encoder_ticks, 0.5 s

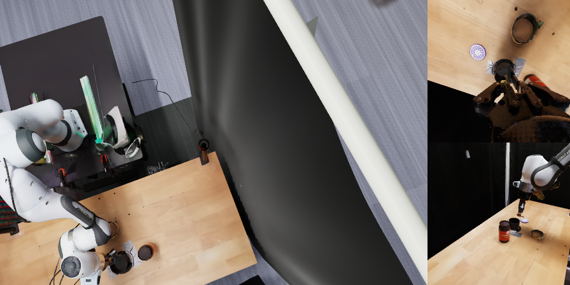R joints 13 24 -3 -114 5 147 -23, 635 107 130, 13 4 -99, -47 88 -3, 18. Camera 543 613 1545, -20 6 -98, 29 96 0
2191,2321,2012,748,2100,3724,1783,18

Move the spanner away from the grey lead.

2161,2382,2034,836,2128,3704,1736,0
